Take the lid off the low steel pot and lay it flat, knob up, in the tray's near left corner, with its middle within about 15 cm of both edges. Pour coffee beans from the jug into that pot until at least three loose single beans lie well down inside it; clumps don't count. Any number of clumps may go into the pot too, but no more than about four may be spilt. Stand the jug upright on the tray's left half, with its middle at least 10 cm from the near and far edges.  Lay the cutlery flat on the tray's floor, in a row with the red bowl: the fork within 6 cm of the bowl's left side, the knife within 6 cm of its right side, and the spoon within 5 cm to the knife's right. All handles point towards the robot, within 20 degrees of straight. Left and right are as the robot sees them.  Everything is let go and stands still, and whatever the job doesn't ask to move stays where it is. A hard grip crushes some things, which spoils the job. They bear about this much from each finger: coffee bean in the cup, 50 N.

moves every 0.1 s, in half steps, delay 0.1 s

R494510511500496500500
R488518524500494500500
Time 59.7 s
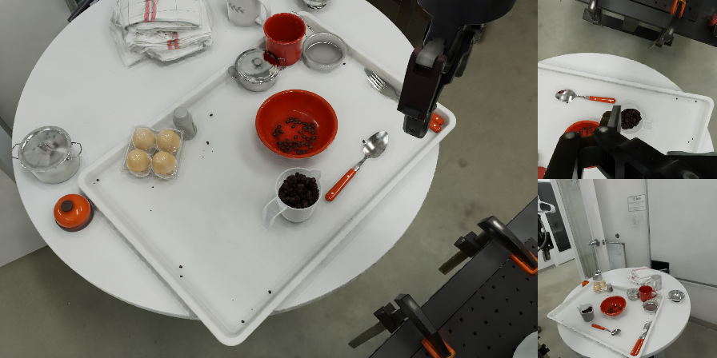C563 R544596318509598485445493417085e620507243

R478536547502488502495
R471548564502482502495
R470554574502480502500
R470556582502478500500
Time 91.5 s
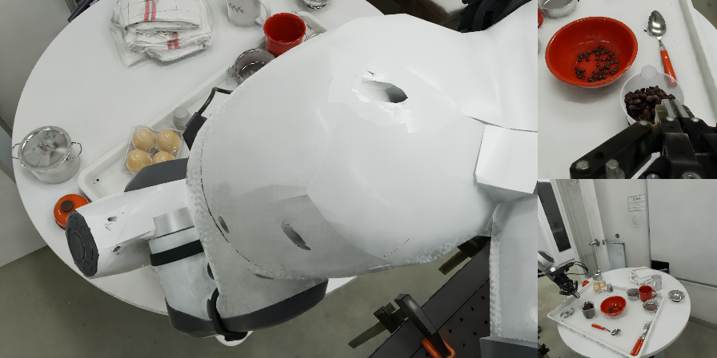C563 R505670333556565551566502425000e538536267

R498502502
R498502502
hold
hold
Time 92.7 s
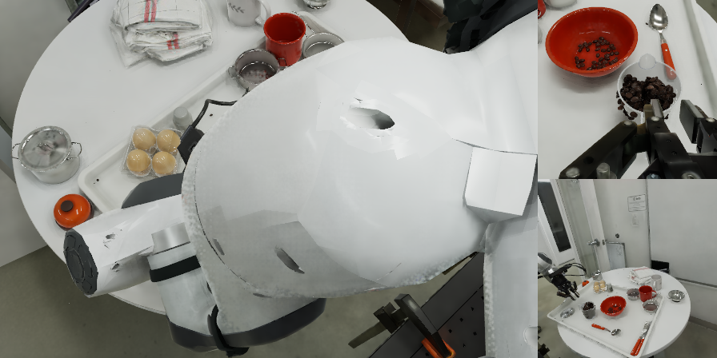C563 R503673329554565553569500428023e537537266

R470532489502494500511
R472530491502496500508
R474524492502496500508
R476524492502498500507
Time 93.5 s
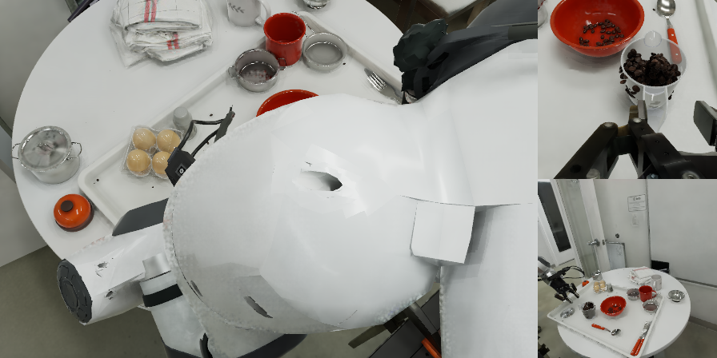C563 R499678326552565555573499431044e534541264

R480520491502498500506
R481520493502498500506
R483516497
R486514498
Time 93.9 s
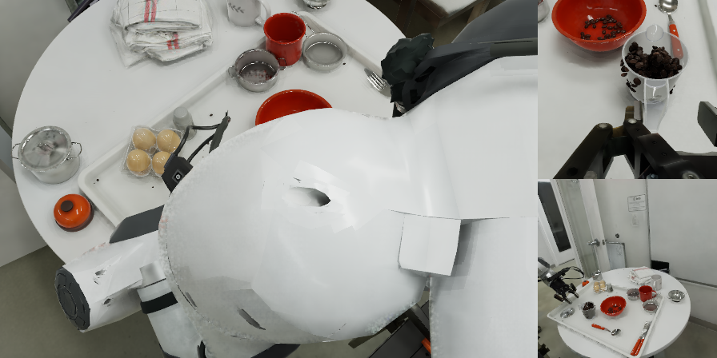C563 R498680325552565556574499432051e533542263

R488512500
R487512498
R490510500
R494508499
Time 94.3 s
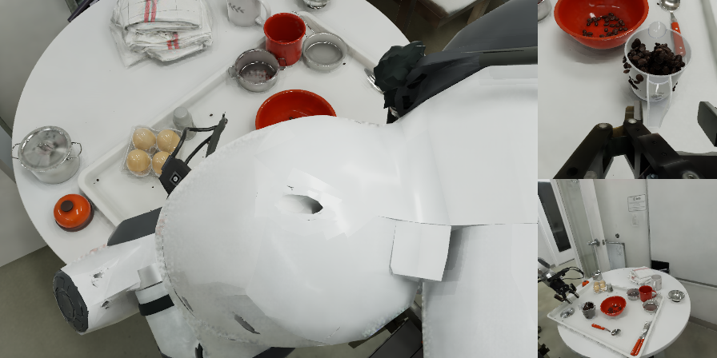C563 R497680325552565556574499433050e533543263

R498504500
hold
R502496500
R504496499
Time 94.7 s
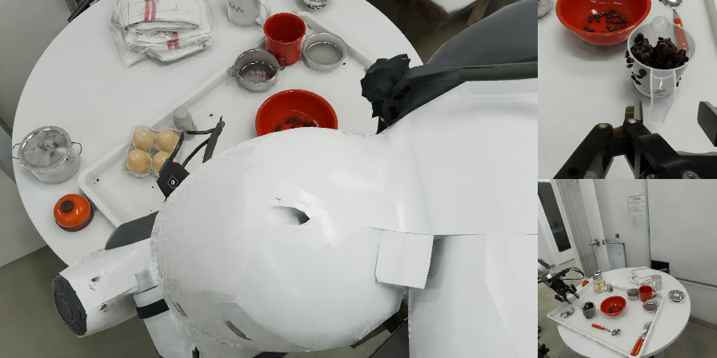C563 R496682325551565557574500433050e532545263

R504494499
R504496499
R504496499
hold
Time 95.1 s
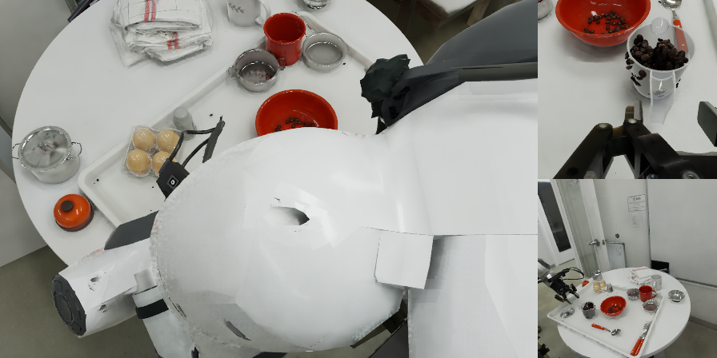C563 R496682325552564557574500433050e532545263

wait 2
R503500504
R505504507
R511512516500504500500
R516520524500506500500
R521528527500506500500
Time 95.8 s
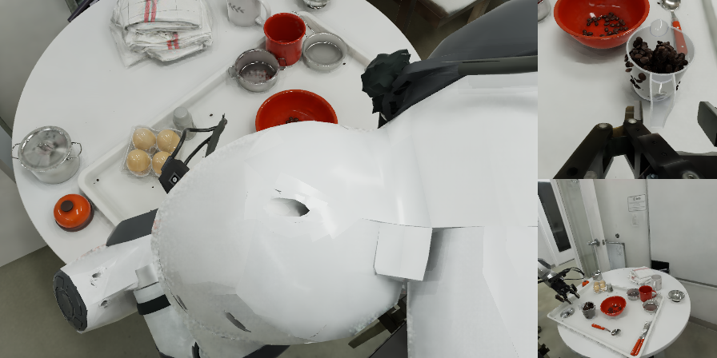C563 R497682326553564556573500432050e532545264

R521534529500506500500
R519538527
R514540524
R510538521
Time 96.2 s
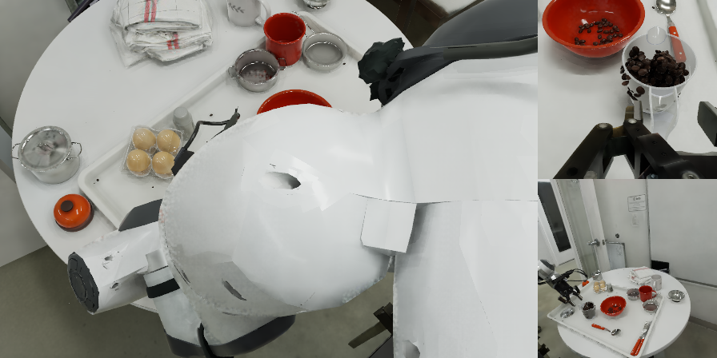C563 R501684330556563554570499429050e531547267

R508536521
R503530518
R501524516
R498520513
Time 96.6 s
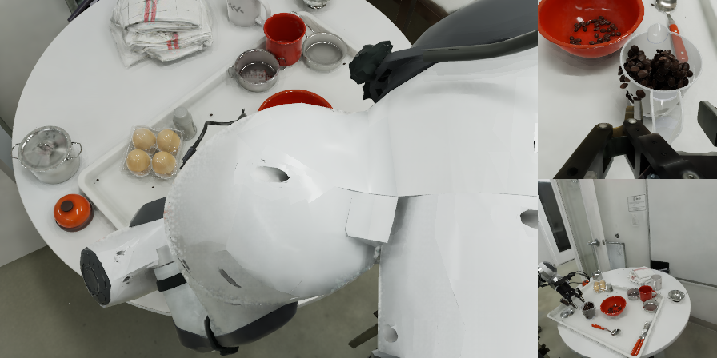C563 R503687332556563553570499428050e530548268

R496516511
R494514511501498504460
R494512509501498504460
R494512509501498504460
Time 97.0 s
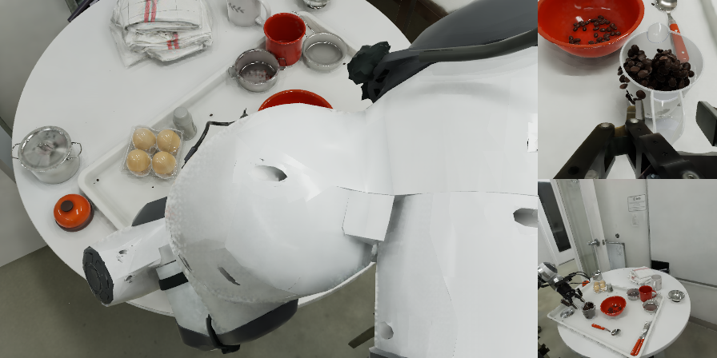C563 R504688332556563553570499428048e530549268

R495512509501498504462
R497508507500498502472
R498508502500498502475
R498508500500498500475
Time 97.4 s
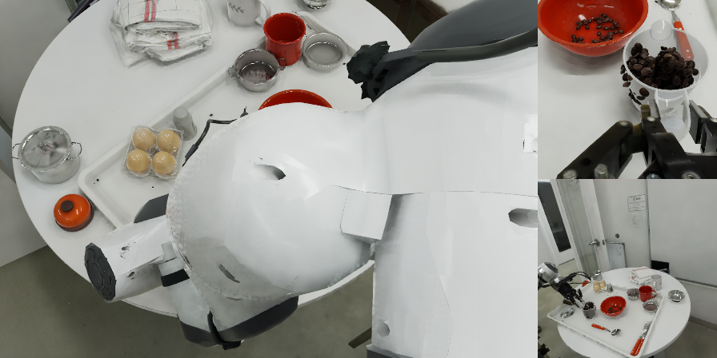C563 R503689333555564553570500429025e530549268

R498508500500498500475
R498508500
R500506500
R500506500
R500506500
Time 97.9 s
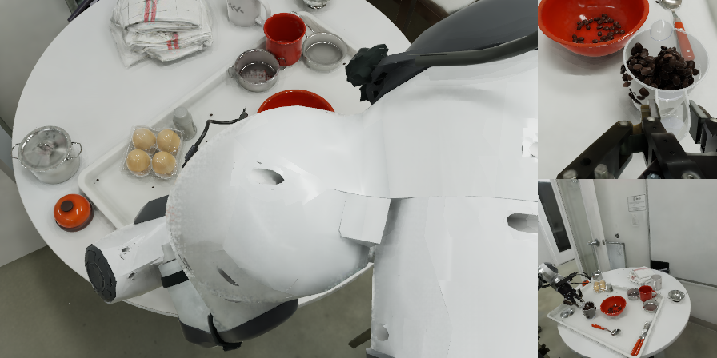C563 R503689333555564554570500429025e530549268

R500502500
R500496500
R500480500
R500464500
R500438498
R501414496
R505392493
R512378490
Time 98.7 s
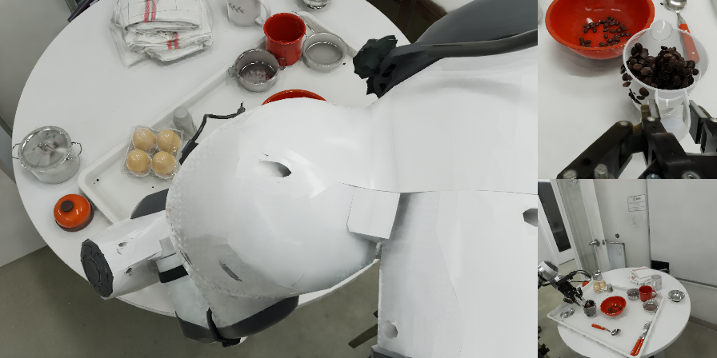C563 R501685335553565555570502429025e531547268

R518384489
R522398486497500494490
R526424485497500494490
R526444485497500492490
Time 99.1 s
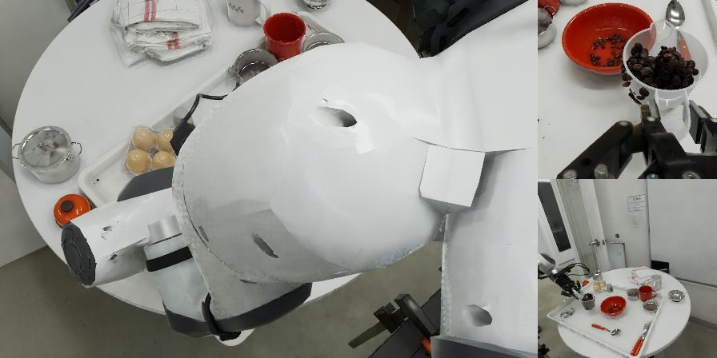C563 R500674335552565555570503429025e535540268

R526458487497498492490
R525464490497498492490
R521466490499498492490
R518466489499500492490
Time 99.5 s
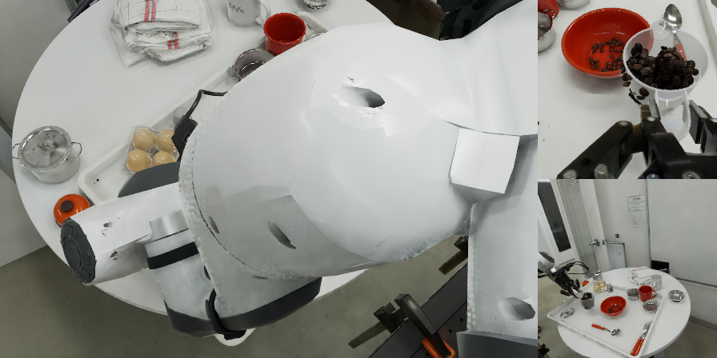C563 R501672334552566554570503429025e537537268

R515468491499500494490
R511476492
R507486495
R504496499
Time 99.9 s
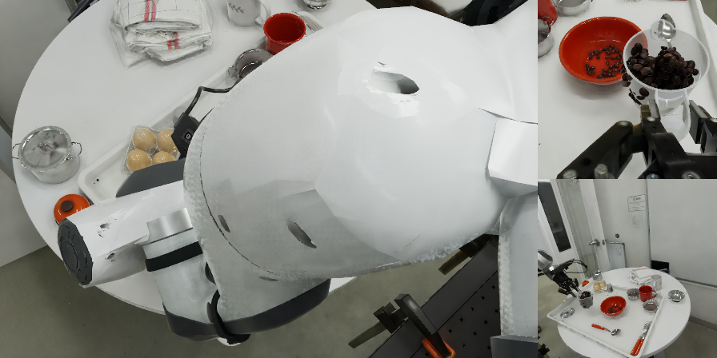C563 R502668333554564554571501429025e539535267

hold
R498506502
R498506502
R496506503
R496506503
R496506503
R496506503
R496506503
R496506503
R496506503
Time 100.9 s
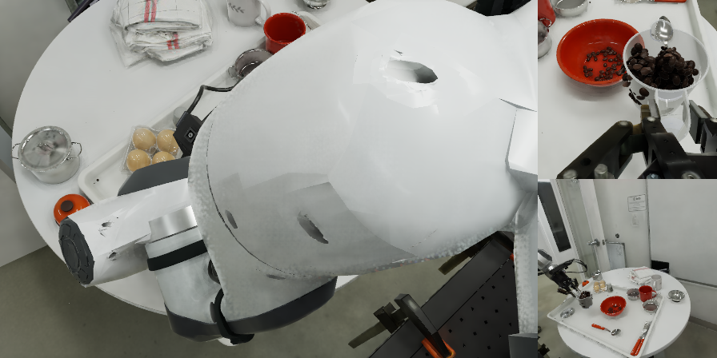C563 R503668333554564554571500429025e539534267

R494504501
R494502501
R496502501
hold
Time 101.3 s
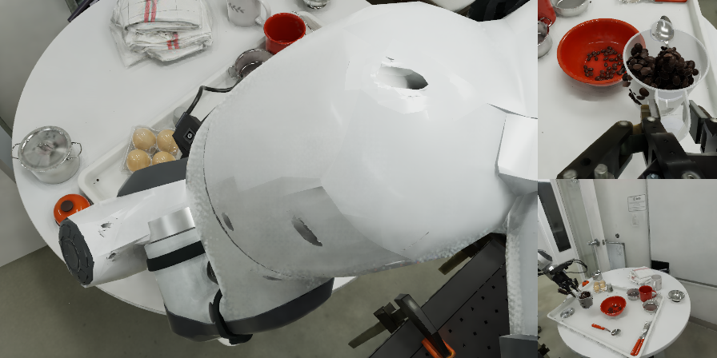C563 R503668333554564554571500429025e539535267

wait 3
R492498514496502503490
R485498529495502505490
R471496554491502508490
R462496572488502510490
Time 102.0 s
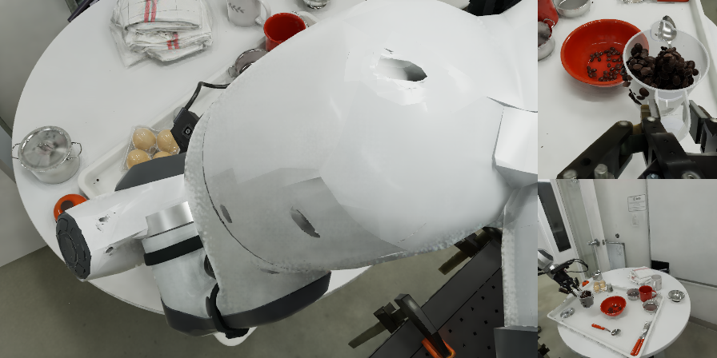C563 R502667335554565554570501429025e539535268

R455498581484502513490
R452498584484502513490
R448500584484502513490
R445502583484500513490
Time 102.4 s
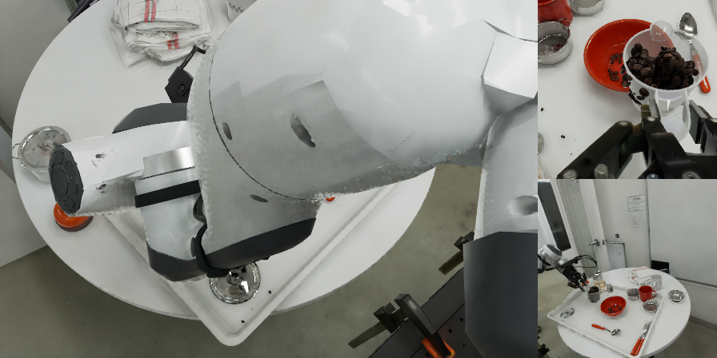C563 R496666348551570549569501427025e539536275

R454506561486500511490
R452506559486500511490
R448506562486500513490
R441504571484500515490
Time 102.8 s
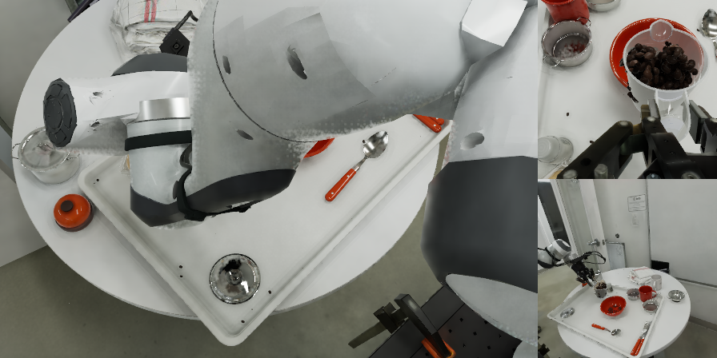C563 R492664358548575545568501426025e539539280

R450504560486500513490
R451504566486500513490
R447506568486500513490
R440504573484500515490
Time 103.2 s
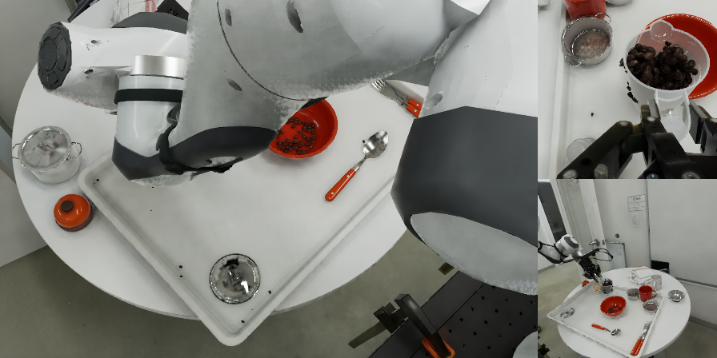C563 R486663370544580540567501425025e538543287

R448506562486498513490
R451504566486500513490
R451504567484500513490
R446502576480502516490
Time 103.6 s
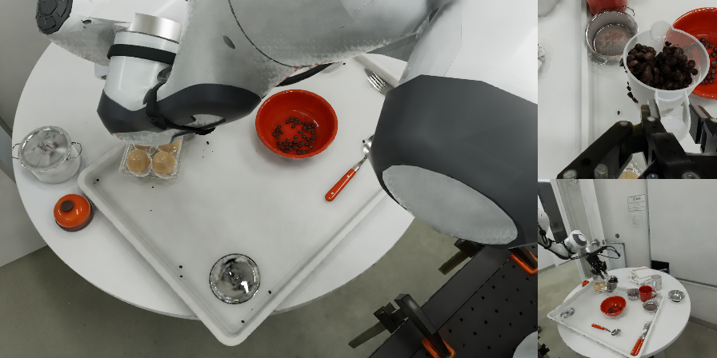C563 R480663380538585536566502425025e538548294

R455502559484502513490
R461504566479504520490
R462506572472504527490
R473510566466506536490
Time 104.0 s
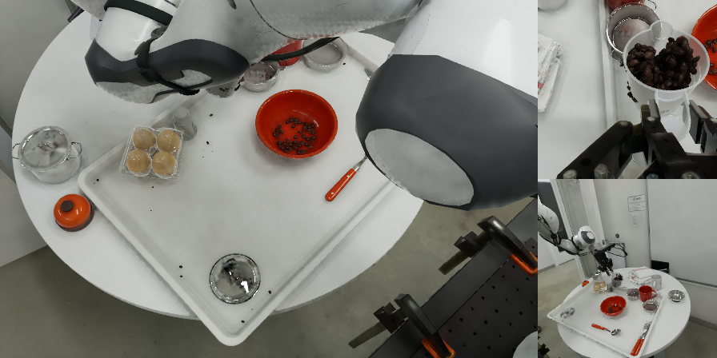C563 R476662389533590530564502424025e539554301

R487510563463508541490
R501512553463508545490
R506510544464508547490
R507510537466508549490
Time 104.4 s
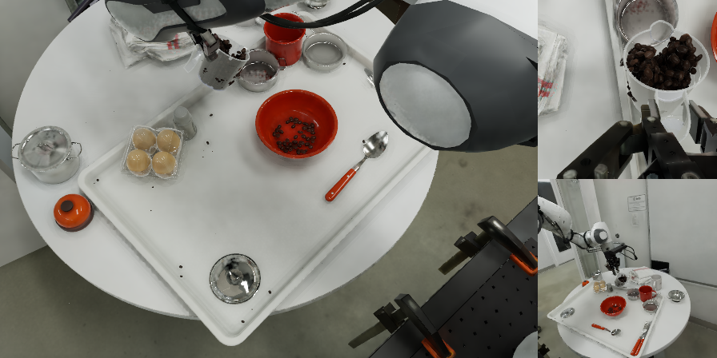C563 R476664400515598510559499420025e547559313

R508508535468508548490
R508510533468506550490
R510510533470506550490
R512510532471508552490
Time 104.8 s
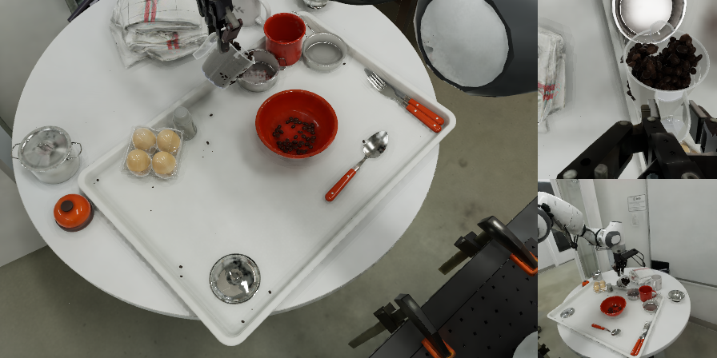C563 R481666405493599492555497417025e557560323

R512510534471508552490
R512508534472510552490
R512506532474508551490
R510500525476508547490
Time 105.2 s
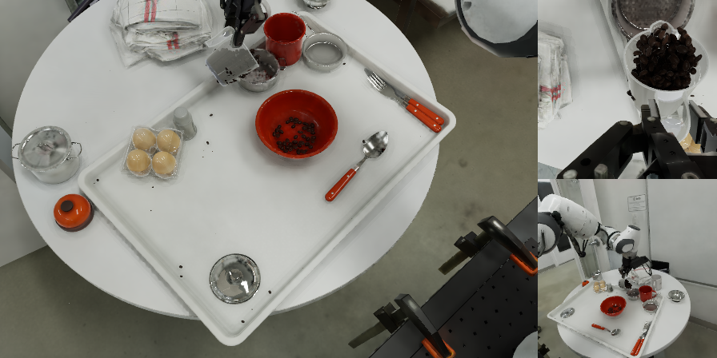C563 R486667410472594480551497414025e566563330

R507494519477506545490
R502490514482504538490
R498488513485502533490
R493488507488500526490
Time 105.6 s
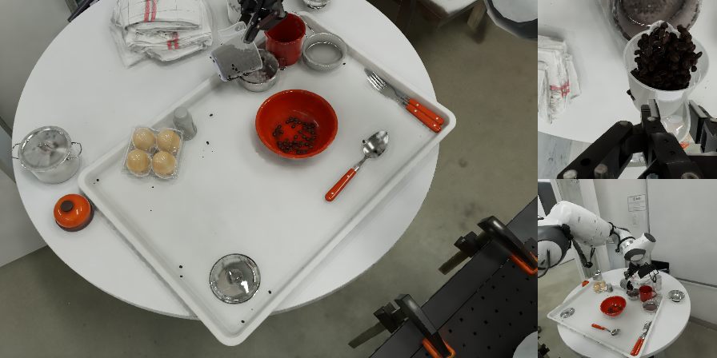C563 R491669414452583472547497412025e575569335

R491488506490500524490
R488488502491500520490
R488488502493500517490
R490490502495498517490
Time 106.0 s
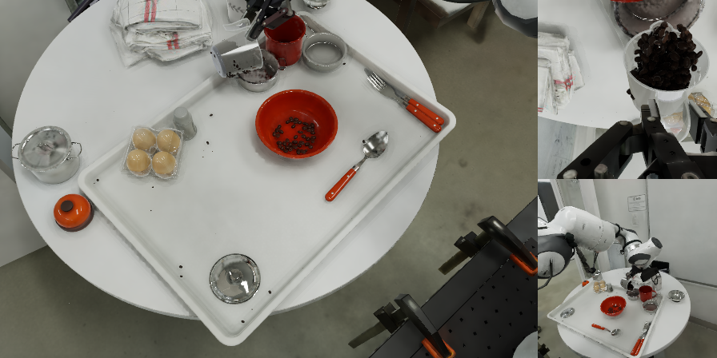C563 R493668416443576468546497411025e579573337

R492490501495498515490
R492490501495498515490
R494490501495498515490
R492490501495498515490
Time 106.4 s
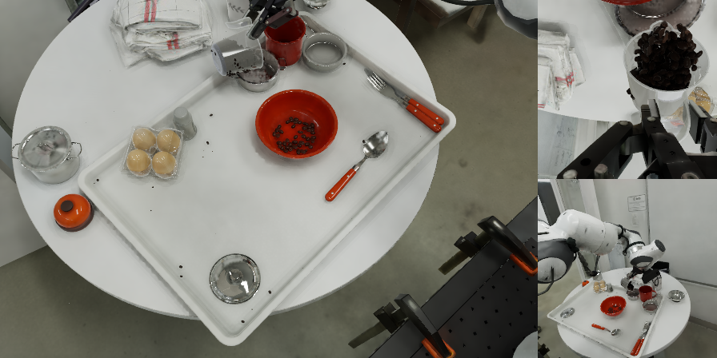C563 R493668416440573467545497411025e581575338

R492490501495498515490
R492490501495498515490
R492490501495498515490
R494490501495500515490
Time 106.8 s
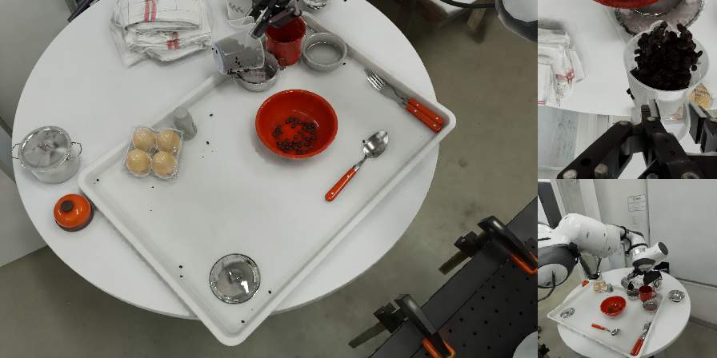C563 R494668417437569465545497411025e582577339

R494490501495500515490
R492490501497498515490
R492490499498498513490
R487490498498498511490
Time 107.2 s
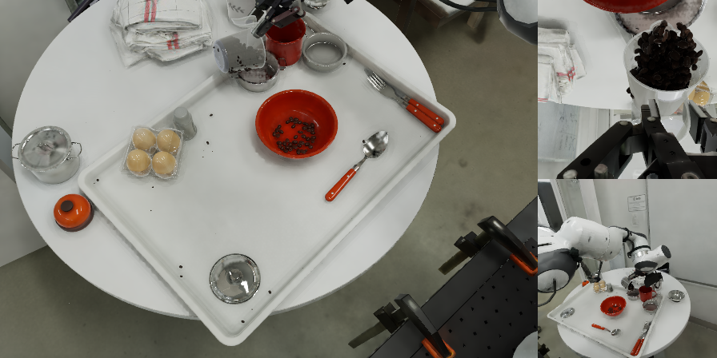C563 R496668417434566464545497411025e584579339

R487490496499498508490
R485488497499498508490
R485488497499498506490
R489492498
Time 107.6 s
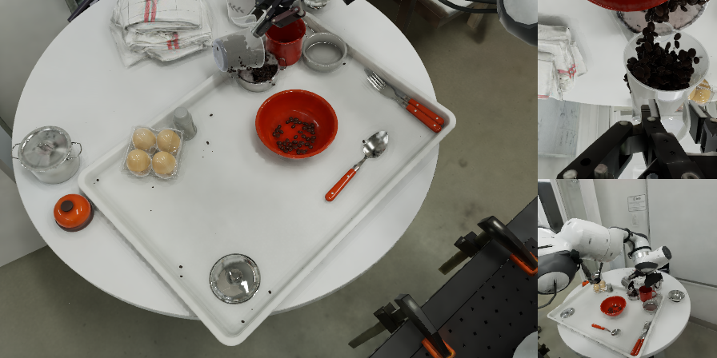C563 R495668417433564464545497411025e584580339

R494496499
hold
hold
hold
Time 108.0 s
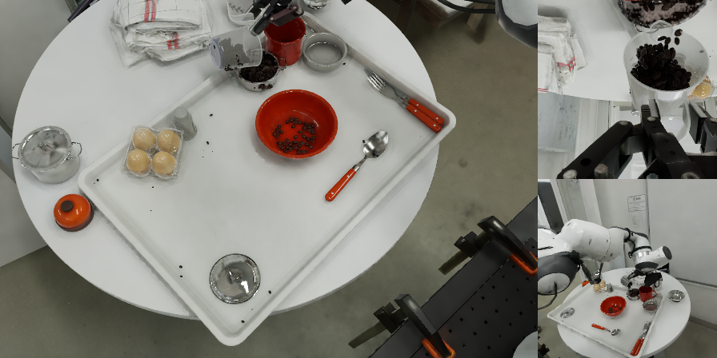C563 R494667417431563463546498411025e584581339

hold
hold
hold
hold
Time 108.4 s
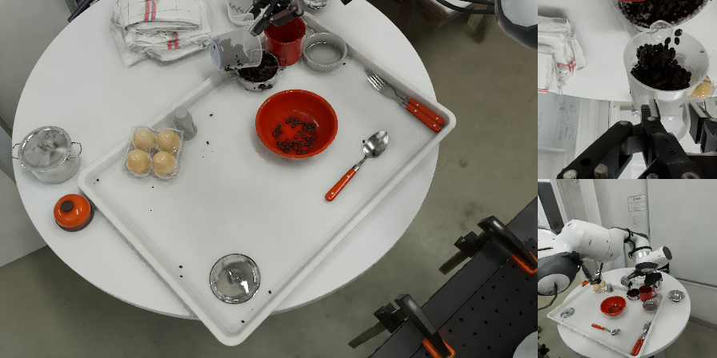C563 R494667417431563463546498411025e584581339

hold
hold
hold
hold
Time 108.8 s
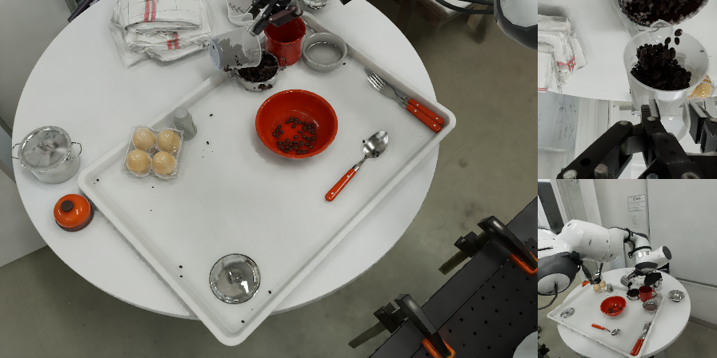C563 R494667417431563463546498411025e584581339

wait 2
R504502501500500500490
R506502501498500502490
R507502503497500505490
R509500503497500507490
R509500505495500509490
R509500505495500509490
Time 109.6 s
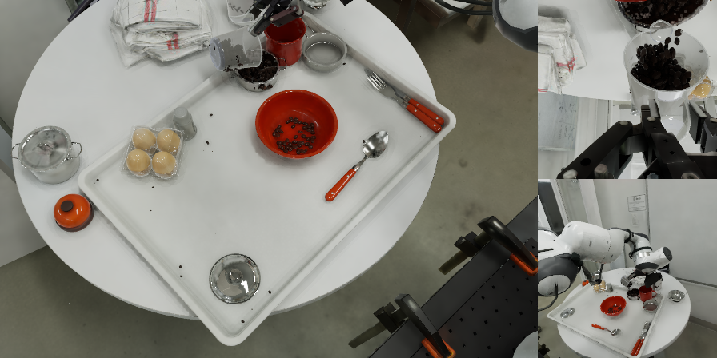C563 R494667417431562463546497411025e584582339

R509500505496500511490
R507498505498500511490
R505498503497500509490
R501496504497500509490
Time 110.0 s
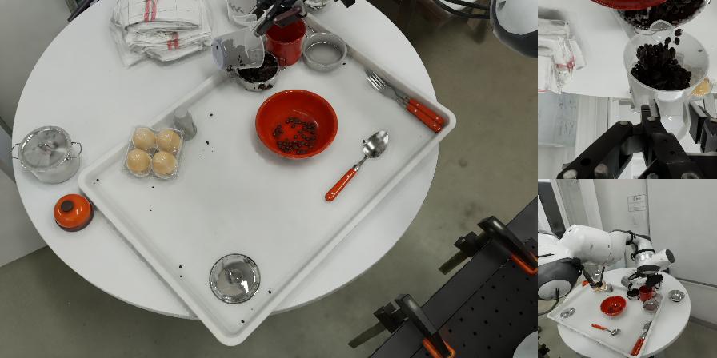C563 R496668418430560462546497411025e584584340

R498494502499500506490
R498494502499500506490
R498494500
R500494500
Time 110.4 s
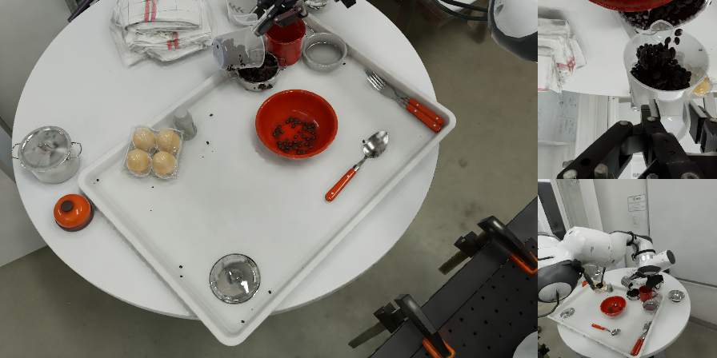C563 R496667418429559461546497411025e584586340

hold
hold
hold
hold
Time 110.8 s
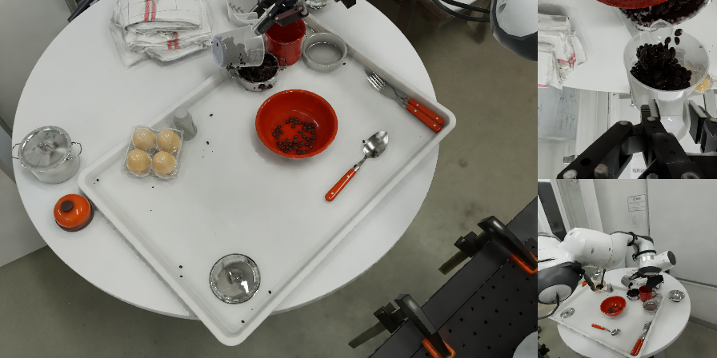C563 R496667418428557461546498411025e585586340

hold
hold
hold
hold
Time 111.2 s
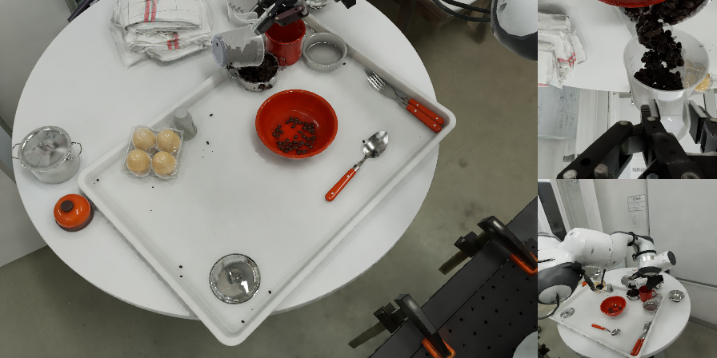C563 R496667418428557461546498411025e585586340

hold
hold
hold
hold
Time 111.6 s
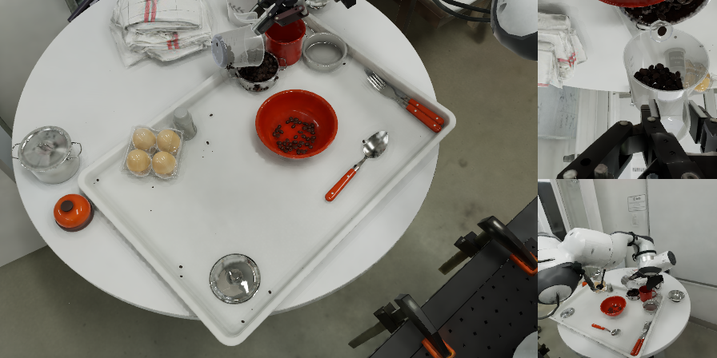C563 R496667418428557461546498411025e585586340

hold
hold
hold
hold
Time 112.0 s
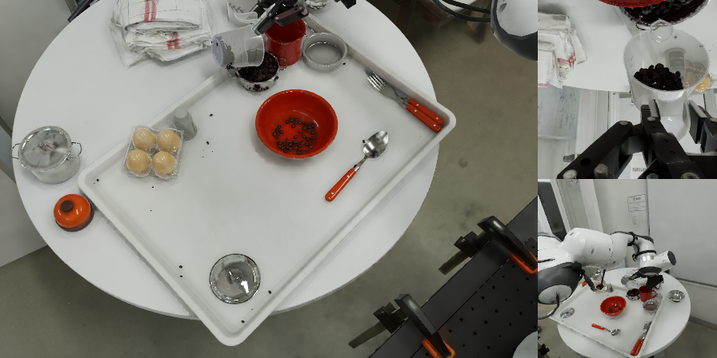C563 R496667418428557461546498411025e585586340

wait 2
R502502500498500502490
R504502501
R507502503497500505490
R507502505495500507490
R510502508495502509490
R508502513496502511490
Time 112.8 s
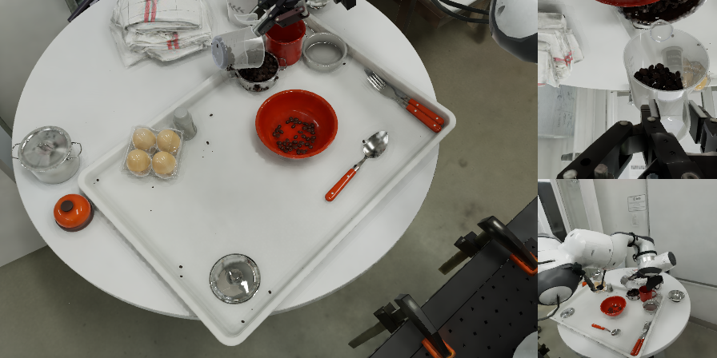C563 R496667417427556460547497412025e585587340

R508502513496502511490
R508500513498502511490
R506500513498502511490
R506500511498502511490
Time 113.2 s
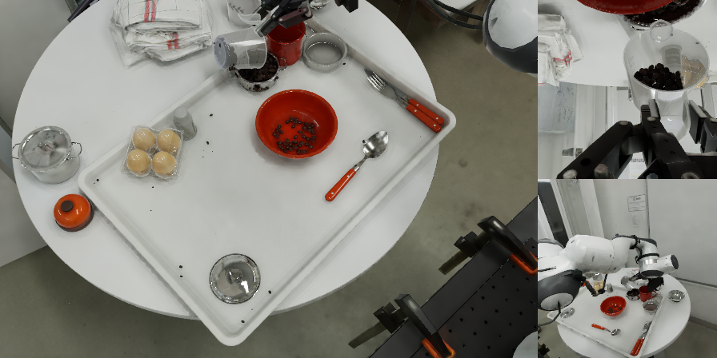C563 R497668418426553459547497412025e585591340

R506498511496502511490
R506500511496502511490
R504500513498504511490
R502502514499504508490
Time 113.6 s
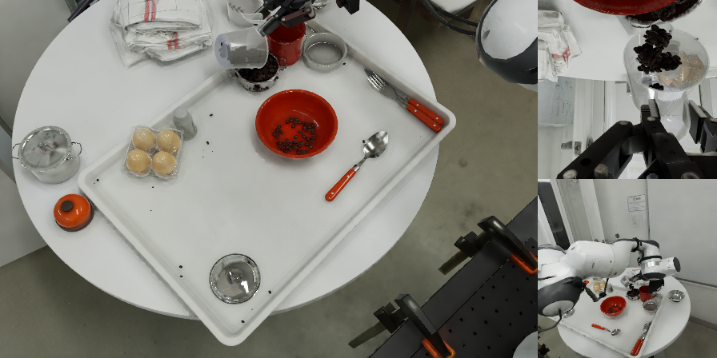C563 R498667418425550457548497412025e585595339

R498502511499504504490e486544488
R497500509e486536490
R497502509
R497502507
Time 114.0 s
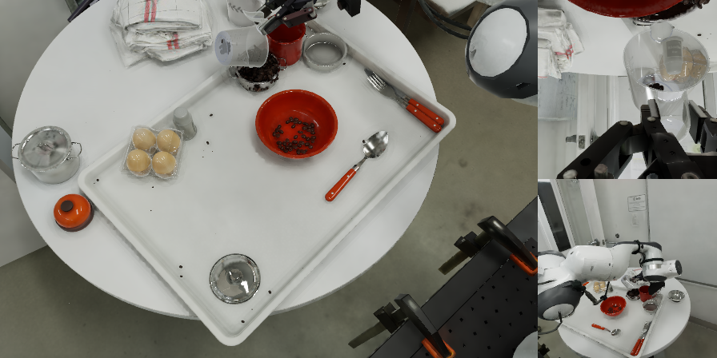C563 R498667419422547458546497411025e584600338

R501504506
R505506503
R505504503e504502501
Re507496503
